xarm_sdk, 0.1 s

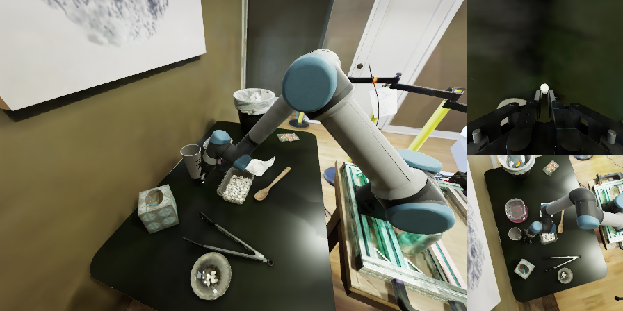R 746 70 23, 41 11 -91, -26 97 0, 10. Camera 346 569 643, 31 -73 -61, -93 -38 -2
arm.set_servo_cartesian([746.3, 69.8, 22.8, -179.9, 24.9, -165.2])
arm.set_gripper_position(95)

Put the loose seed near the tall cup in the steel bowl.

arm.set_servo_cartesian([741.8, 68.2, 32.3, -179.7, 25.0, -165.1])
arm.set_gripper_position(1)
